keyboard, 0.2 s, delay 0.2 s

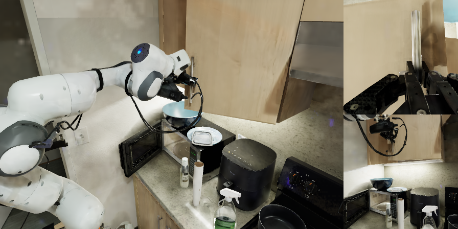R 90 269 894, 55 49 67, -78 1 63, 13. Camera 986, 0 42 91, 100 0 0

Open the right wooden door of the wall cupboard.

> a3 s25 q1 x13
